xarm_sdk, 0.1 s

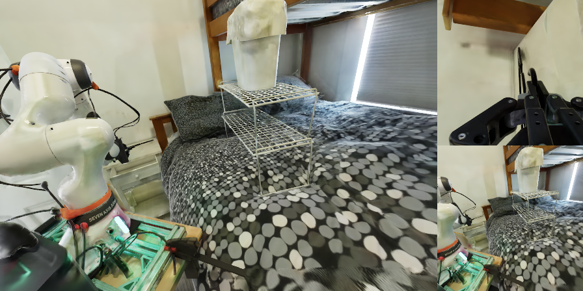R 528 445 26, 96 16 -22, -19 -18 -96, 7. Camera -233 -559 484, 82 37 -44, 35 -93 -14
arm.set_servo_cartesian([527.6, 444.8, 25.8, -102.9, -8.3, -78.8])
arm.set_gripper_position(68)

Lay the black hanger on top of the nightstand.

arm.set_servo_cartesian([538.1, 449.8, -10.3, -101.8, -5.6, -80.0])
arm.set_gripper_position(4)
